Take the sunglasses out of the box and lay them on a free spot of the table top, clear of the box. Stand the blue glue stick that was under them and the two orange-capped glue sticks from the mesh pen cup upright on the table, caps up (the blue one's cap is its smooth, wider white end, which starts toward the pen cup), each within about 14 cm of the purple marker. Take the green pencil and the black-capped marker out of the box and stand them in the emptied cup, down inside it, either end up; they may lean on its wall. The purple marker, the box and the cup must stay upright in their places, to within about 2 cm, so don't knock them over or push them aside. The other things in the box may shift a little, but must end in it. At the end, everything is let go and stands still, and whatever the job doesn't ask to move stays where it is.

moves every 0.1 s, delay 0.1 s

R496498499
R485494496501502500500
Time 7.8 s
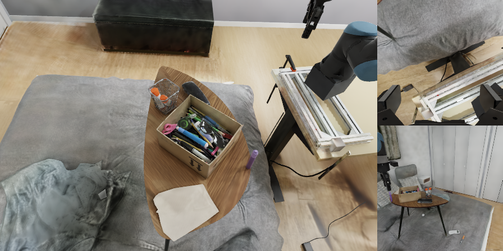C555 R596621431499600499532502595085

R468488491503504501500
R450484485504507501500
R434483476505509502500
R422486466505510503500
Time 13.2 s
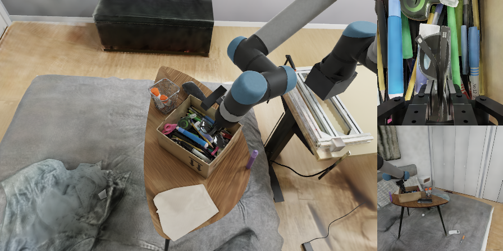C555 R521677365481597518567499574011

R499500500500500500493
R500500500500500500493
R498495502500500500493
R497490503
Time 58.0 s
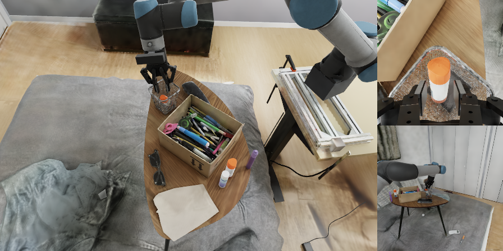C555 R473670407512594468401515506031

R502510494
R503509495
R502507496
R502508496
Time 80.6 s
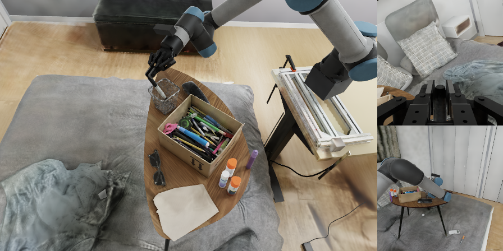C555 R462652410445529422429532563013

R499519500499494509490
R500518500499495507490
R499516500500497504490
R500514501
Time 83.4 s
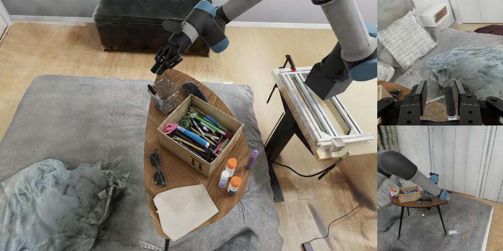C555 R468652415437544436444531577030

R506483495506514489500
R506483495506514489500
R505485496505512490500
R504486497504510492500
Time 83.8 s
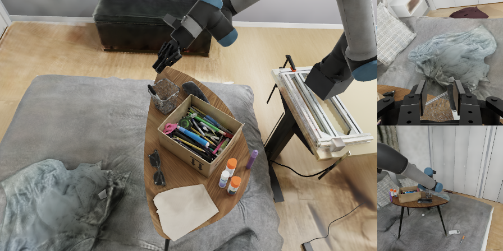C555 R469647414435558451463532587030

R502490497502506496500
R501492498
R500494498
R500494499
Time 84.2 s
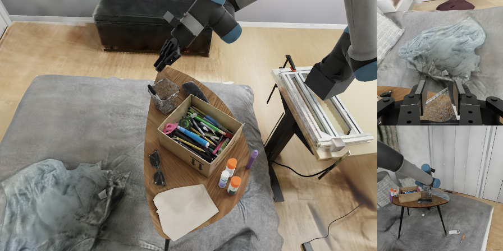C555 R470645414435563458471531591030

R500494499
R500494499
R500496499
R500497499
hold
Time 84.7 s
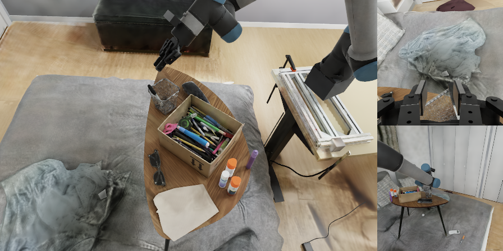C555 R470644413435563458471531591030

hold
R500502497500500499500
R502507491499502495500
R506514481498506488500
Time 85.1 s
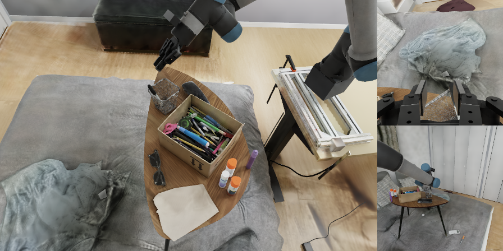C555 R470644413435563458472531591030

R511523471498510482500
R517529462499513477500
R524533457501516474500
R533535453503518472500
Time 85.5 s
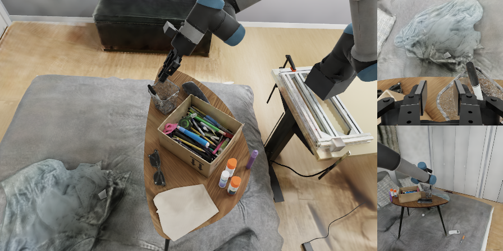C555 R475651402446576464491537592030

R541535453506520472500
R549532454509521473500
R555528457513522475500
R559523462516521478500
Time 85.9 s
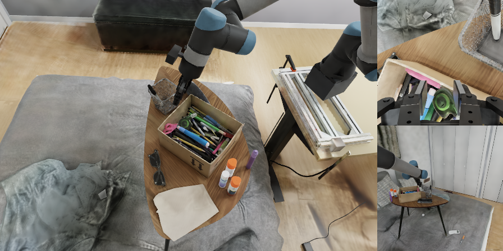C555 R490661385468593482526527593030

R560517467518519481500
R558510473519517485500
R554505478519515489500
R548501484519513493500
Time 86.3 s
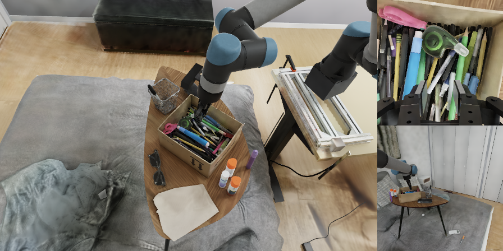C555 R511665373488599508550499586030

R539499488516510495500
R529499492513507497500
R518501495508504498500
R508503499504501499500
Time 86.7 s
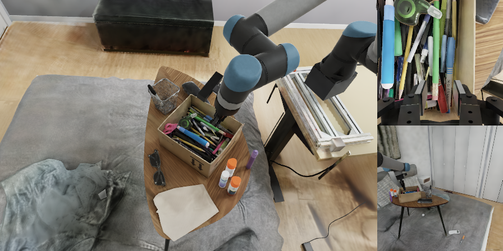C555 R525663369495596527560481578030

R502504500
R500505501
R500505501
R500505501
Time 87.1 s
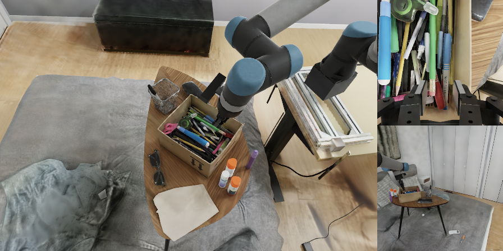C555 R526663369495596529560479577030

R500504501
R500502501
hold
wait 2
R500506501500500500488
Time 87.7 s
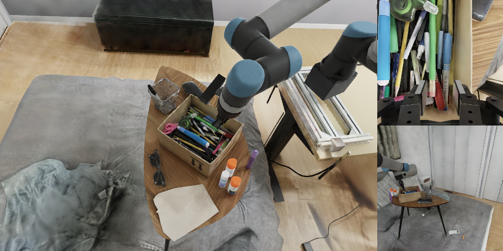C555 R526664369496596529560479577030

R500512501500500500488
R500516500500500500488
R500516500
R500516500
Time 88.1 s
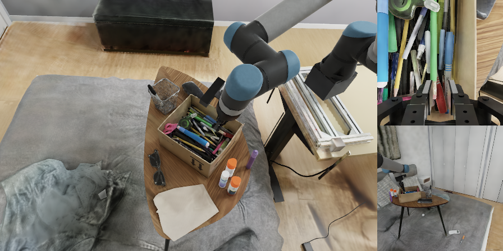C555 R526668369496596529560479577018

R501516500
R500516500
R500516501
R500516500
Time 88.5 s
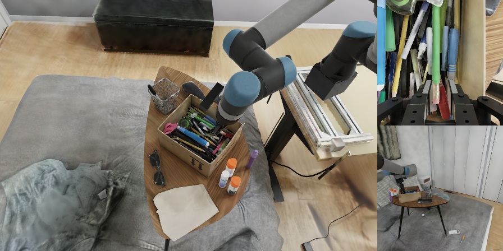C555 R526673369496596529560479577018

R501516500
R501513500
R501511500
R501508500
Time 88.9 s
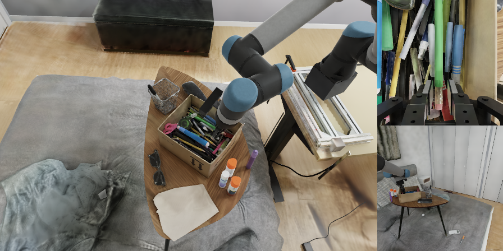C555 R526678369496596529560479577018

R500508500
R501504500
R500502500
hold
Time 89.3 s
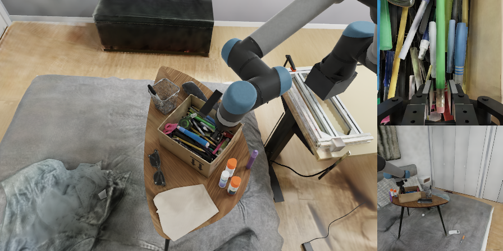C555 R526680369496596529560479577018

hold
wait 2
R500500500500500500482
R500500500500500500482
R500500500500500500483
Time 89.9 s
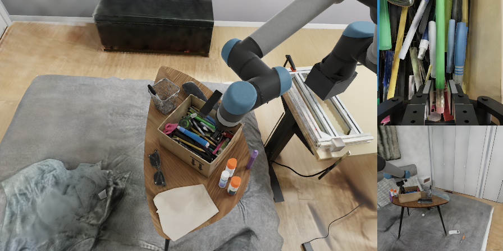C555 R526680369496595529560479577013

R500500500500500500492
R503496497498500498492
R506491495496500496492
R508487493495500494492
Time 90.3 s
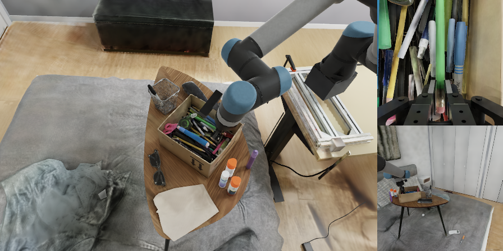C555 R526680369497596528560479577009

R508485493495500494492
R506484493494500493492
R506482494493500493492
R503481495493501492492
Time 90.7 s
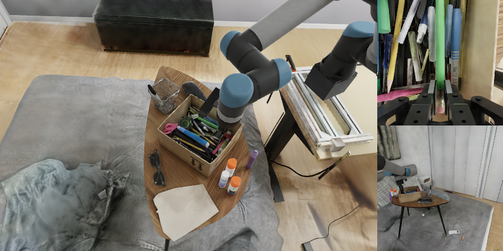C555 R530676367506597522558478579009

R502480496493501492492
R500479497492500492492
R501481498492500492492
R500481499492500491492
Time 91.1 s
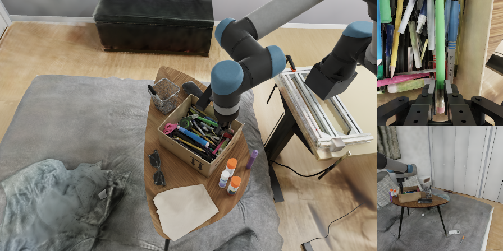C555 R531671365517598514556479580009

R500480498492500491492
R500481498492500492492
R501483497493500493492
R501484497494500494492
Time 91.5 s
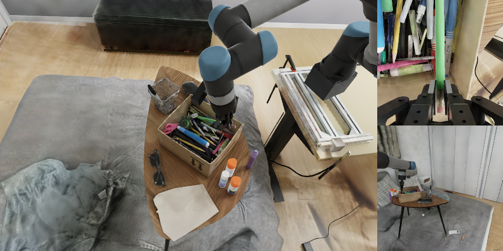C555 R532664365527596505554481582009

R501484497495500494492
R501483498496500495492
R500483499497500496492
R499483499497500497492
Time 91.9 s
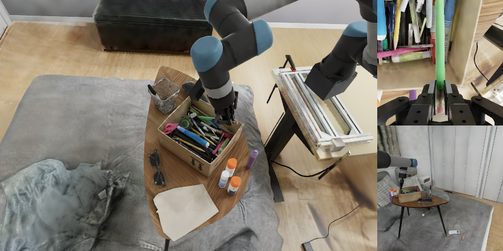C555 R532659364534594500552481583009

R498484499497501497492
R498484499497502498492
R499484500497503498492
R499484500496505499492
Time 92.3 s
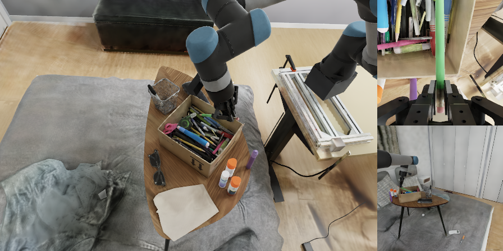C555 R532653364537593496553482583009

R499482499495507500492
R499481499495508501492
R499480499495509502492
R499480499496509502492
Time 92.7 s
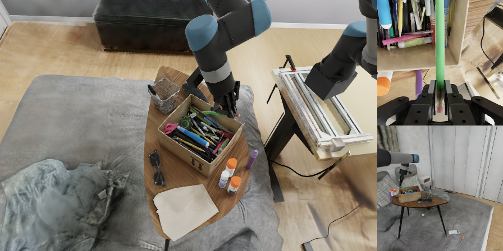C555 R532648364537592489559486580009

R500480499495509502492
R500481499495509501492
R500481500495509501492
R500481499496509501492
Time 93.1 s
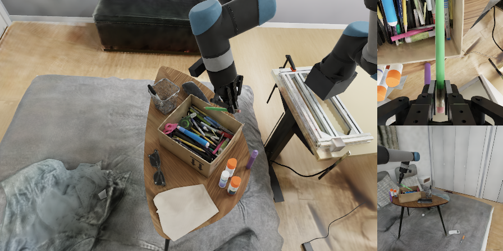C555 R532642364534592479568491573009

R500481499496508501492
R500487499497505501492
R500493500
R501497500
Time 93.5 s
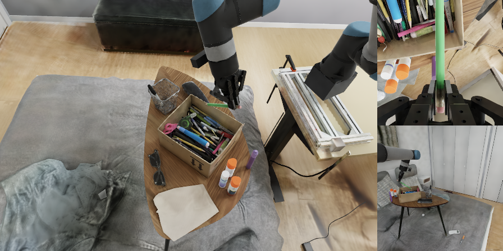C555 R532638363531591473574494568009

R501497501
R500496500
R500497500
R500497500
hold
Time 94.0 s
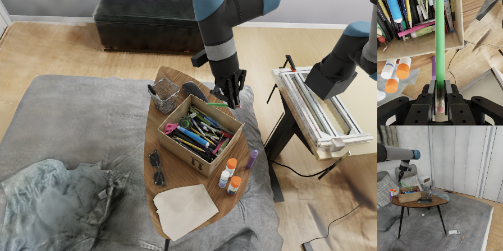C555 R532637364531591473574495567009

hold
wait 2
R467499511496510500492
R397496546486530502492
R404497544487528502492
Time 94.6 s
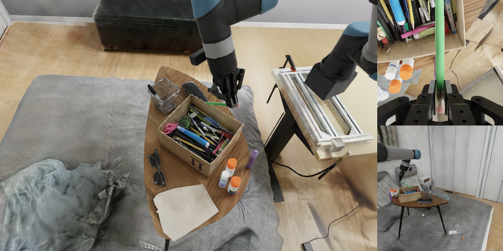C555 R525636366528590468578497562009

R379495574482535503492
R405495569486528503492
R418496562488524502492
R477501519497507500492
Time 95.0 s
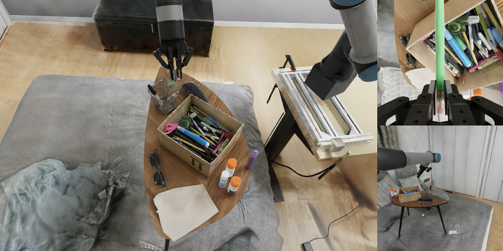C555 R485633390506582443596510525008

R499504500
R499504500
R499504500
R499504500
R499503500
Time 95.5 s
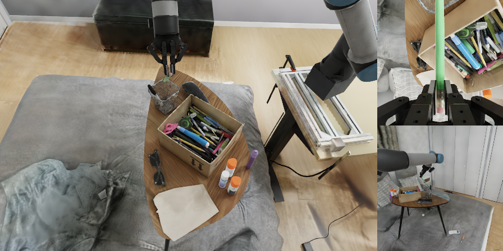C555 R483633392505581442597510522008

R500502500
hold
hold
hold
